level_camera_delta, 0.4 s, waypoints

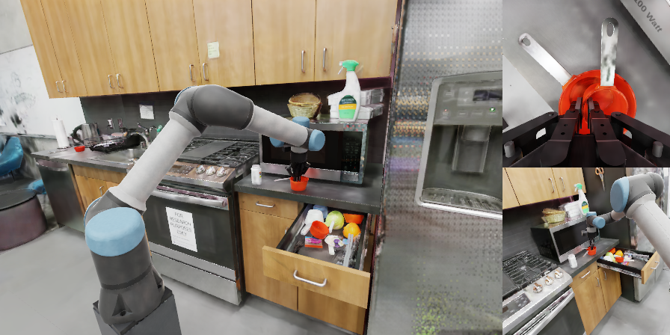R 198 427 1104, -3 99 17, 93 -3 37, 6. Camera 483, -2 31 95, 100 6 0

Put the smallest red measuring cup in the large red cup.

R500499501500500500515
